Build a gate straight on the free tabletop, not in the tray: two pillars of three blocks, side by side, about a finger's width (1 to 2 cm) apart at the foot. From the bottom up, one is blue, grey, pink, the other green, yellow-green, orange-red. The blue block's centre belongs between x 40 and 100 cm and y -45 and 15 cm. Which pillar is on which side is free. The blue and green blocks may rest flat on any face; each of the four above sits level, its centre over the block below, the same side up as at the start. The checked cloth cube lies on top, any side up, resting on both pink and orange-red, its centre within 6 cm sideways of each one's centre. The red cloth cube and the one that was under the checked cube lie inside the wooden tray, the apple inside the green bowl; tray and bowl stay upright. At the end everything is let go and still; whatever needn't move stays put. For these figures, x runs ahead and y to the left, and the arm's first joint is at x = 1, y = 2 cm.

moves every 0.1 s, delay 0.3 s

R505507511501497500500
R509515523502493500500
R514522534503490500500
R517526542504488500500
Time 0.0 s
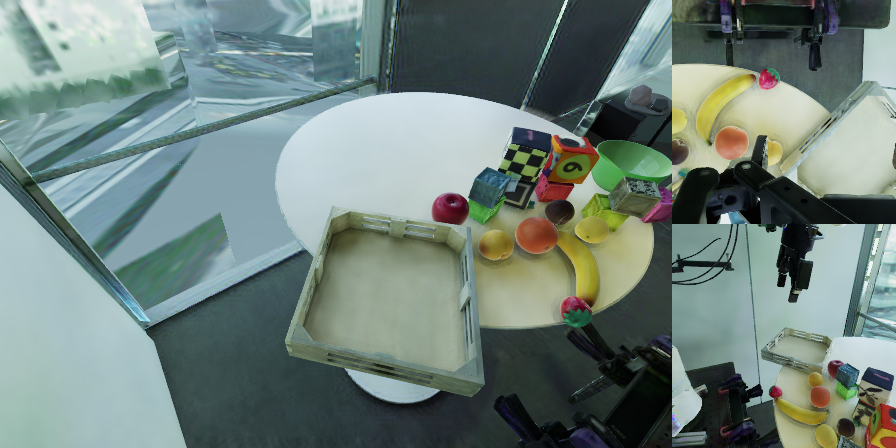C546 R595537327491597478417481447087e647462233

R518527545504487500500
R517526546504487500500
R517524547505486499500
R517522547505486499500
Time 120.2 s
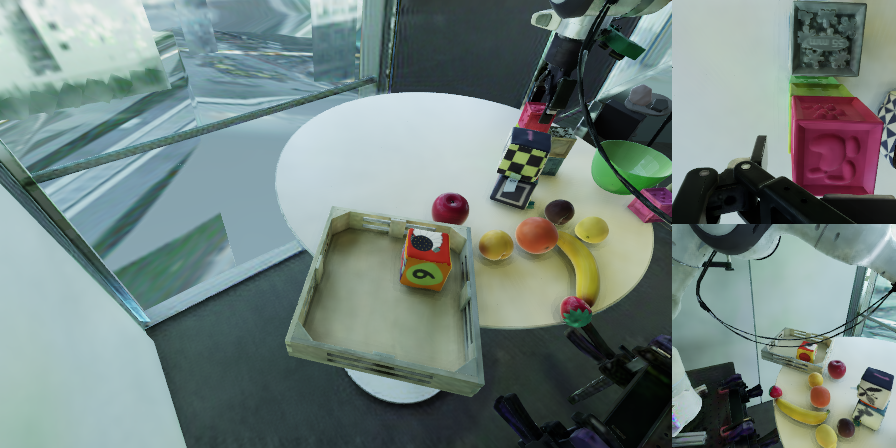C546 R618594431500600500481500402088e623497315

R538481463498524500500
R539492460498526500500
R539498461498527500500
R537504463500527500500
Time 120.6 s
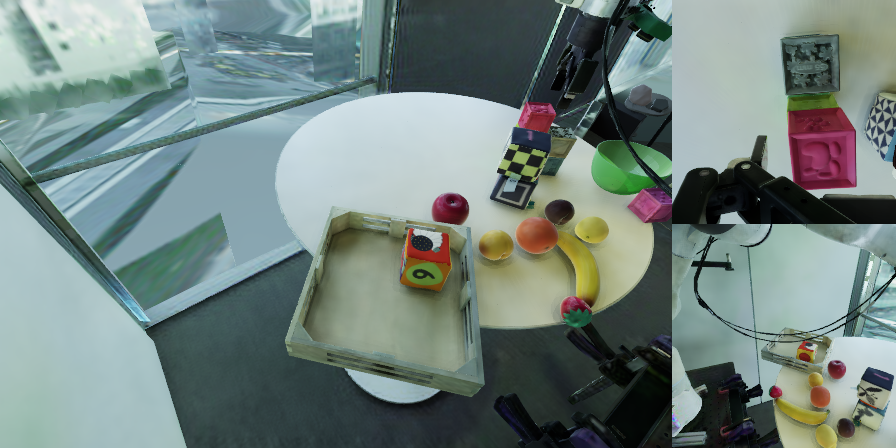C546 R625584428500600501468501405088e625490310

R537506465500526500500
R536509467501526500500
R535509468501526500500
R535511469501526500500
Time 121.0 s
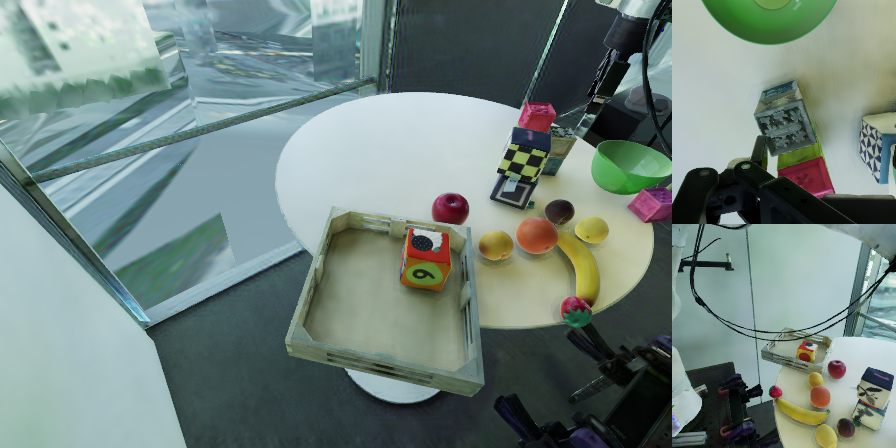C546 R637584417500600499445499417088e627483304

R535511469502526500500
R535513471502525500500
R535513471502525500500
R534515472501525499500
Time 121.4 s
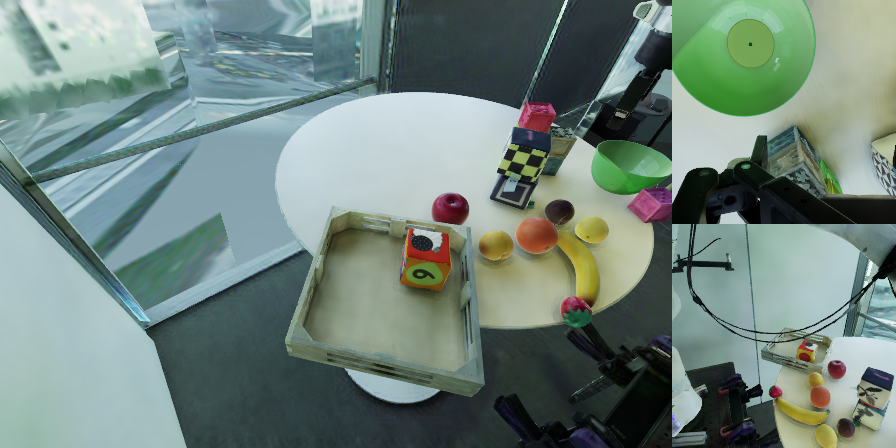C546 R649588408500600498426499433088e630478299

R534515473501525499500
R533517475502524499500
R533518477502523500500
R524512485502517500500
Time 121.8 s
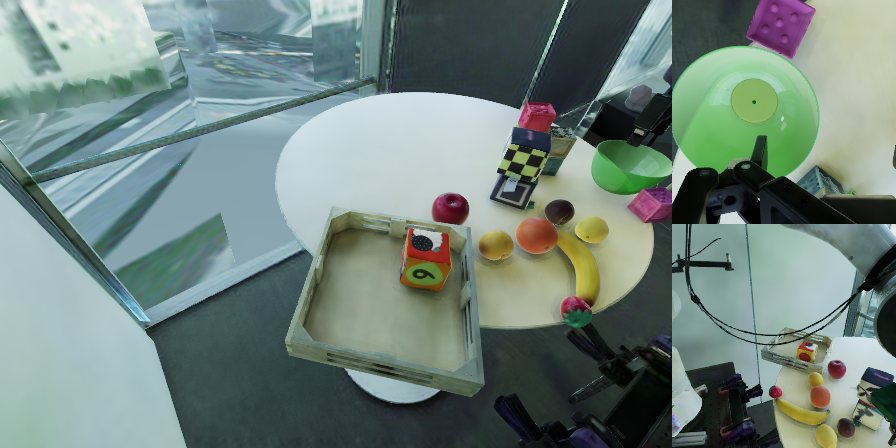C546 R659593398499600498412499452088e632476295

R522511487501515499500
R520510490502514499500
R519511491502514499500
R515507495502511499500
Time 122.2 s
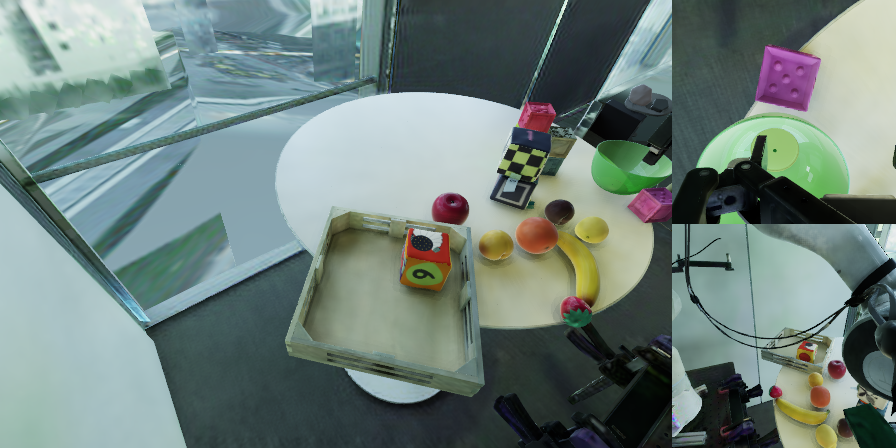C546 R668600391499600499404499471088e633475294

R513507497501509499500
R511507500501507499500
R511508502501507499500
R511508502501506499500
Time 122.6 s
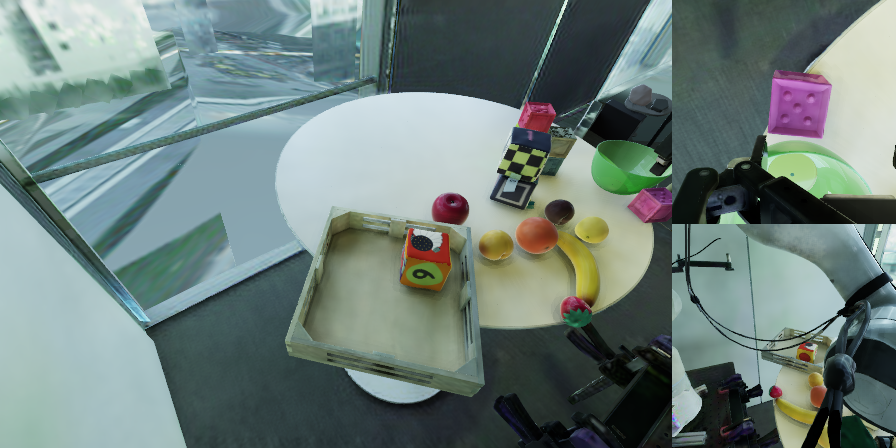C546 R672604386499600499402499481088e634475294

R512509503501505498500
R512509504501505498500
R512510505501505498500
R511510505501505498500
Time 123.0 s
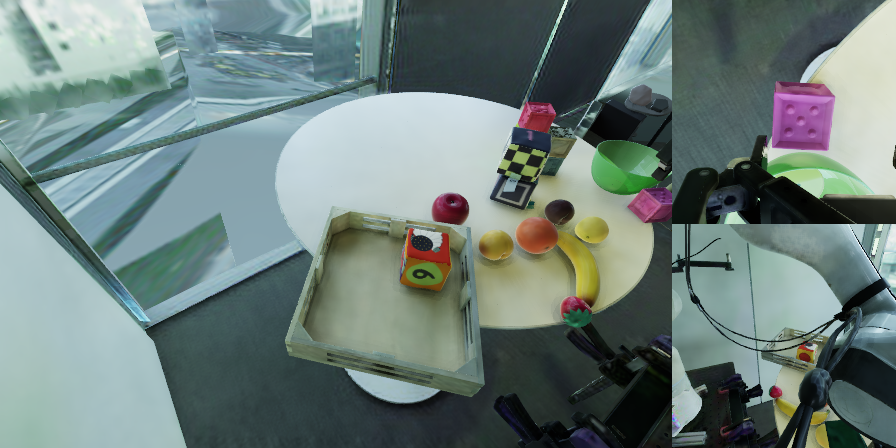C546 R674606384498600499401498486088e635475294

R510507506501504498500
R509505507501503498500
R508503508501503498500
R508502509
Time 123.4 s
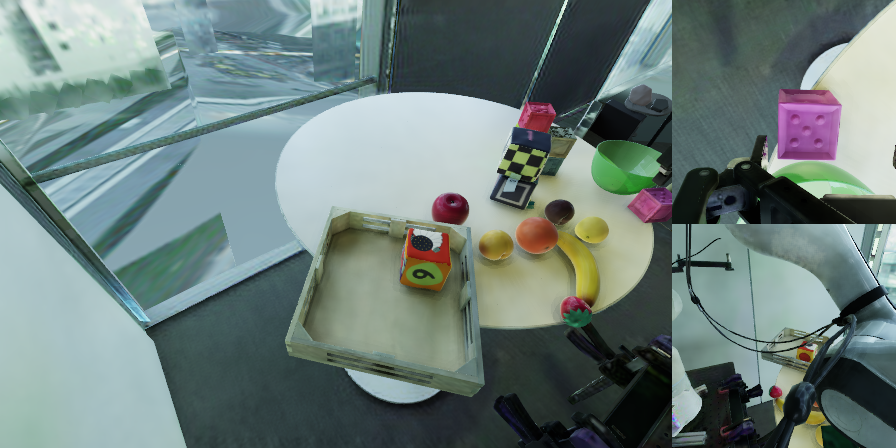C546 R675608383498600499401498489088e635475295

R508501509
R508501508
R507501508
R505501507
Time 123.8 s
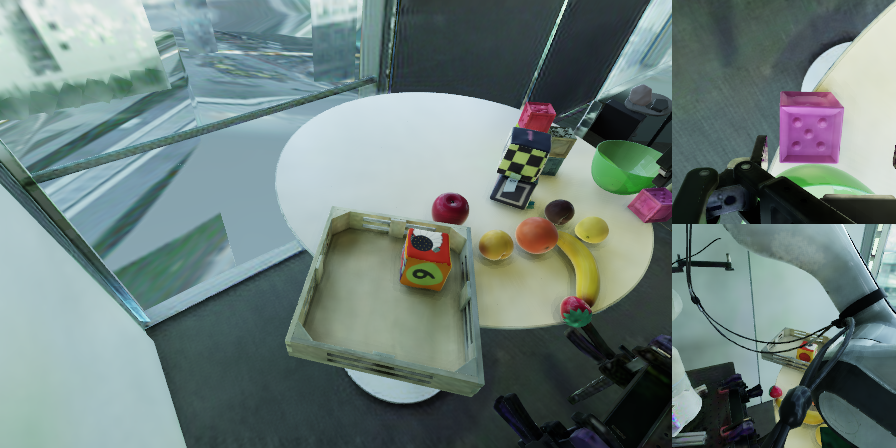C546 R675608383498600500401498490088e635475295

R504501506
R503500505
R501500503
hold
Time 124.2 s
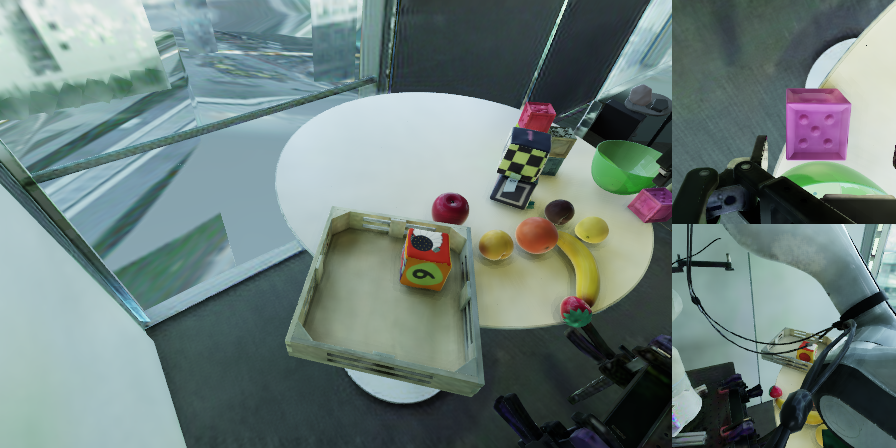C546 R676609384500600501400500492088e635476296

hold
R499499498
R499499498
R499499498
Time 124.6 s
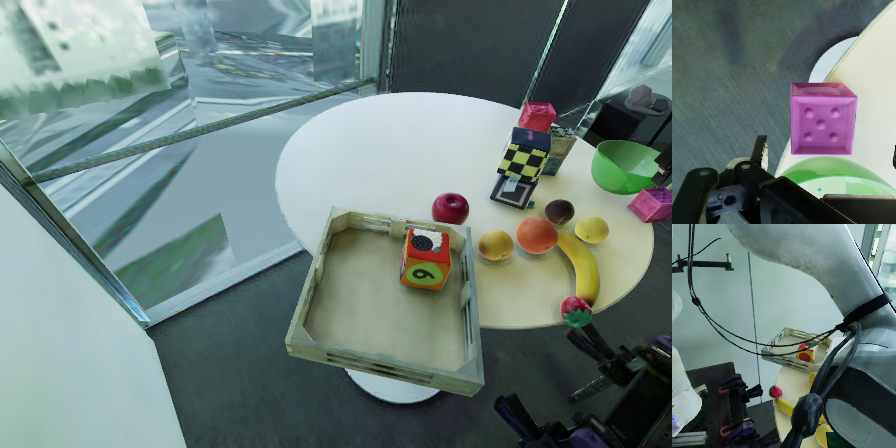C546 R677609386500600501400500492088e635477297

R499499498
R499499498
R499499498
R499499498
R499506497499499501500
R499513497
R500520497
R499525498
R499522500
R500520503
R500518506503497500500
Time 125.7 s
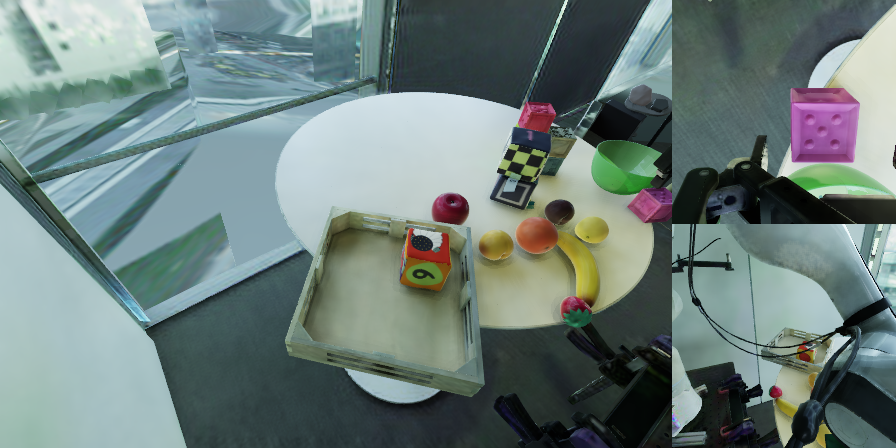C546 R677611384500600499400500492088e635477298

R500516507503497500500
R500515506503497500500
R501512506503497500500
R501511506503497500500
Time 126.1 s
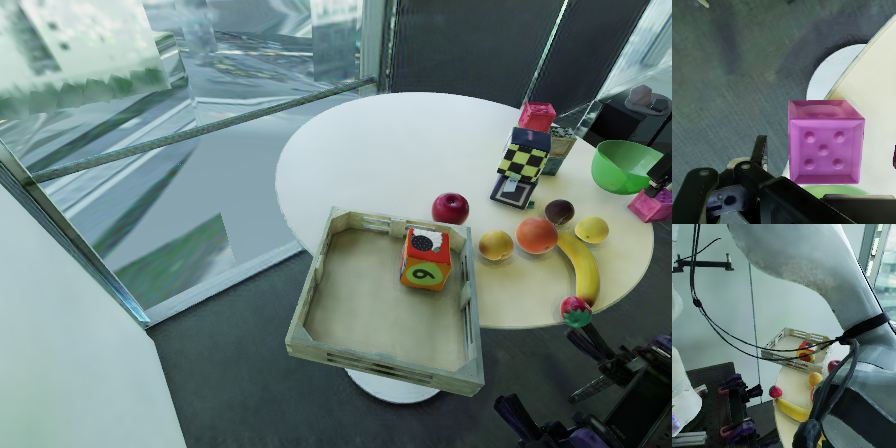C546 R677617383500600498400500493088e635479300

R501511506503498500500
R501511506503498500500
R501510506503498500500
R501508506503497500500
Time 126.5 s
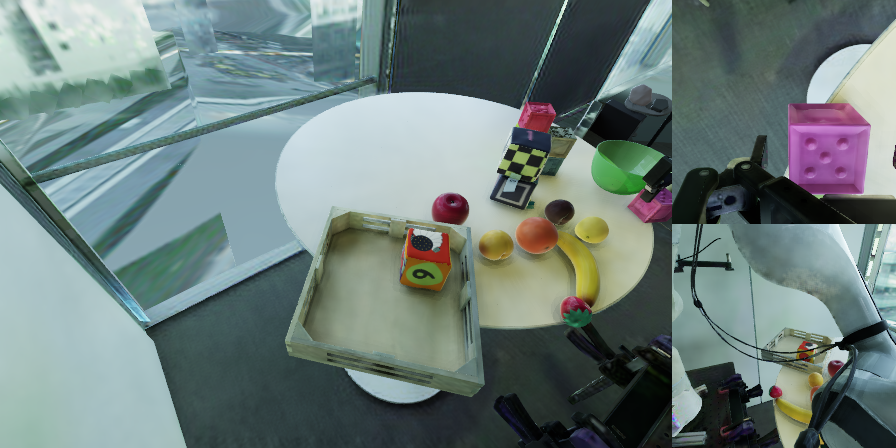C546 R677619383500600498400500493088e635481302

R501506507503497500500
R501505507503497501500
R500504507503498501500
R501504507502498500500
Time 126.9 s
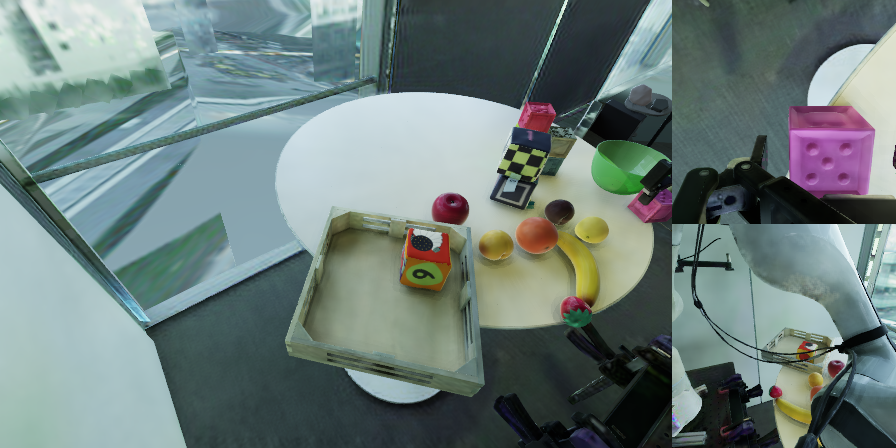C546 R677621383500600498400500493088e635482303

R501503505
R500503503
R500502502
hold
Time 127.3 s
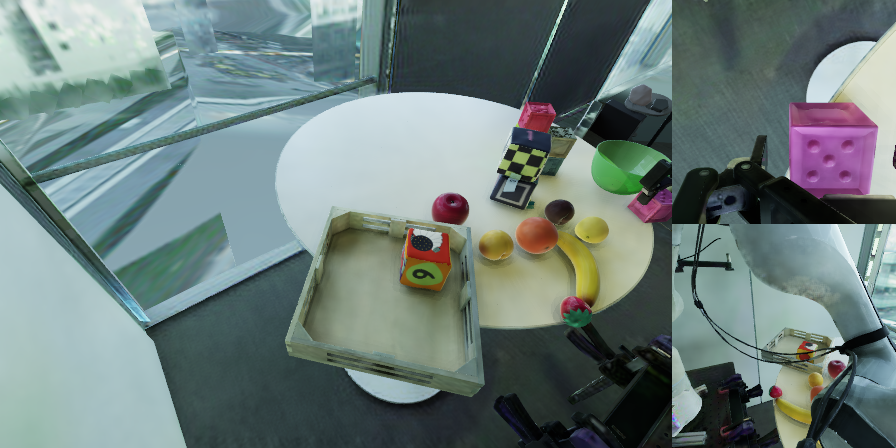C546 R677622384500600499400500492088e635482303

hold
hold
hold
hold
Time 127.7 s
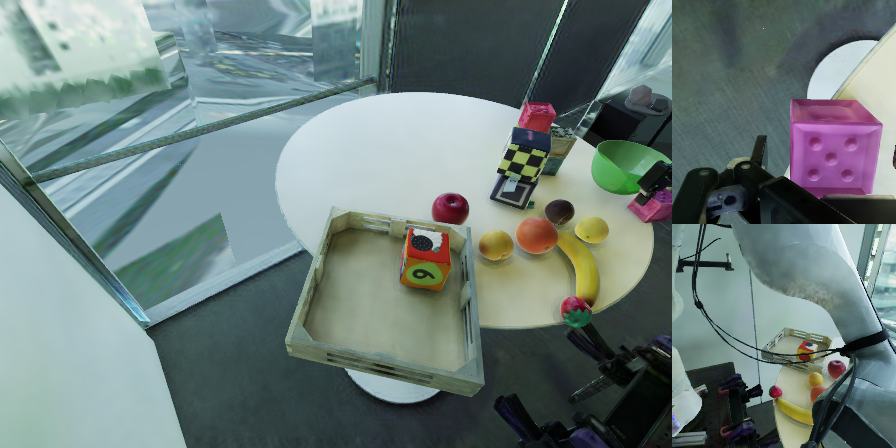C546 R677623385500600500400500491088e635483304

hold
R499499499500500501460
R499499499500500501460
R499499499500500501460
R499499499500500500460
R499499499500500500460
R499499499500500500460
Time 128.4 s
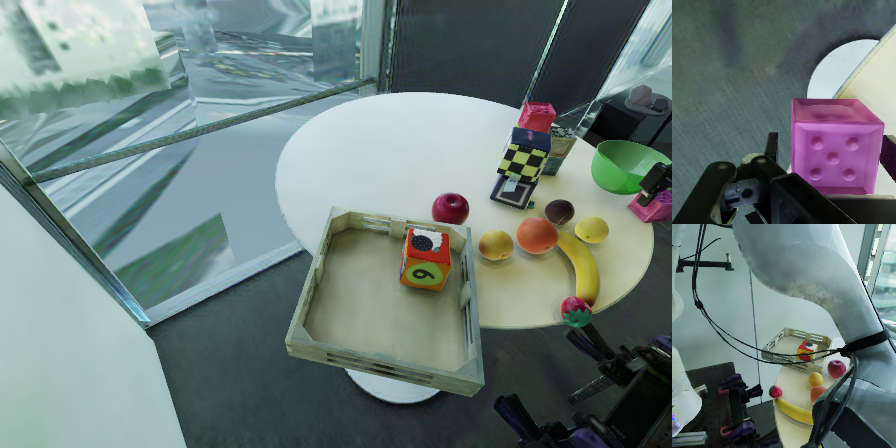C546 R677623385500600500400500491068e635483304

R499500499500500500460
R499500499500500500460
R499500498500500500460
hold
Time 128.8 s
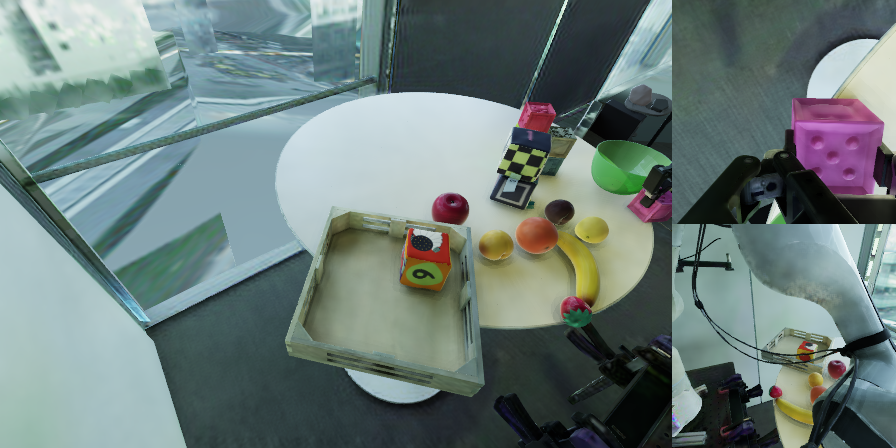C546 R677622385500600500400500491050e635483304

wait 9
R499496496
R499492494
R499488492
R499485493
R501477495
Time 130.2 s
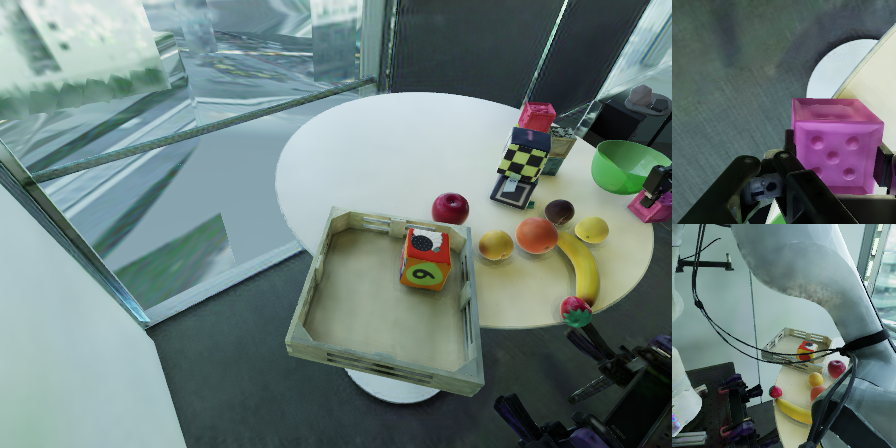C546 R677622384500600500400500491050e635482303

R502471498
R503460498
R503451498
R502439497
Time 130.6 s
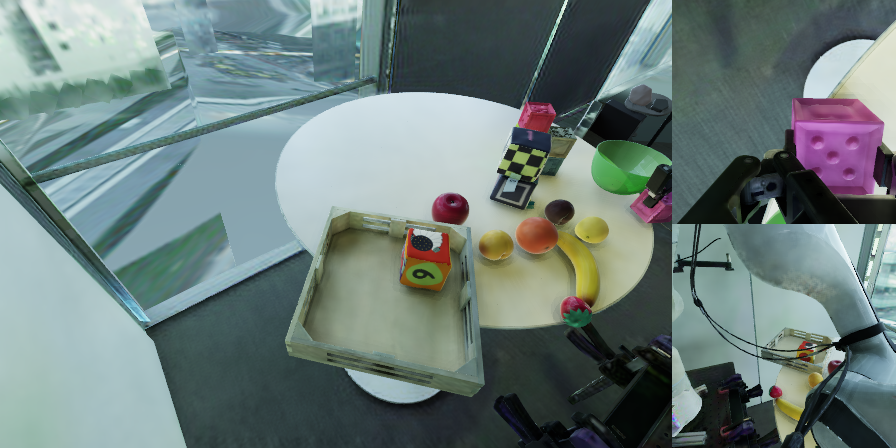C546 R676620383499600501400499491050e635480301

R501430497
R496430502498497499490
R492432507498494499490
R487444516498488499490
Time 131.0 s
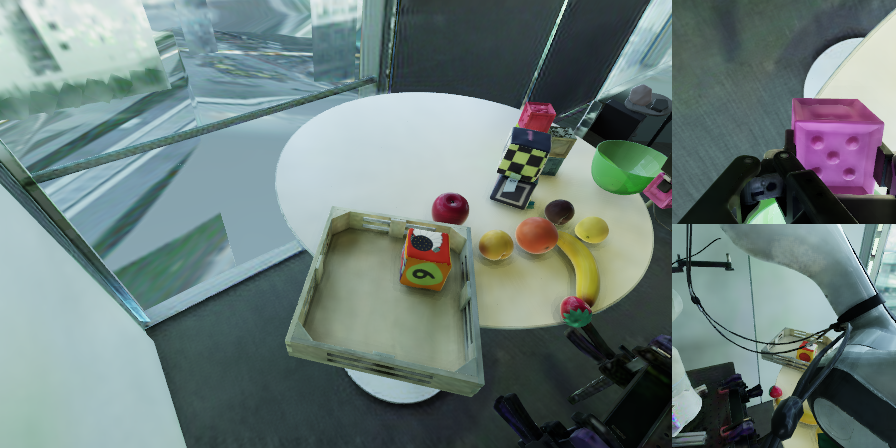C546 R677607383499600502401499489050e635475294

R484456522498484498490
R482469528497480498490
R480478532497477497490
R480485535497475497490
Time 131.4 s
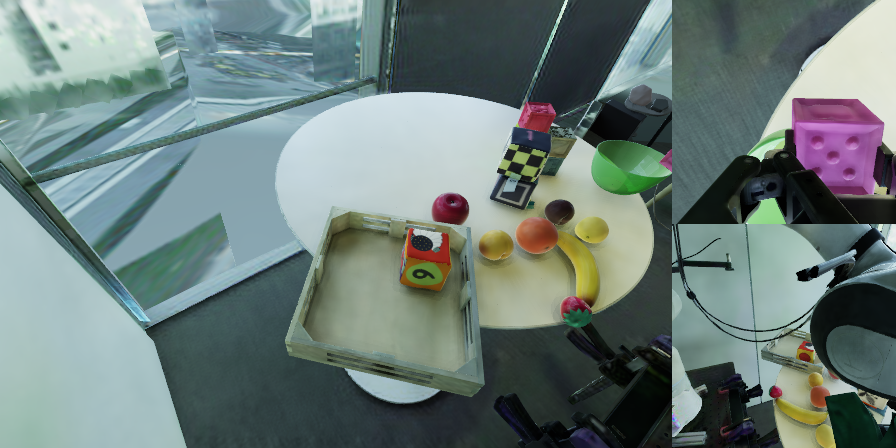C546 R672589385498600503402498480050e636469285

R481490537497474496490
R482495538497473496490
R483499539497473496490
R483501540497474496490
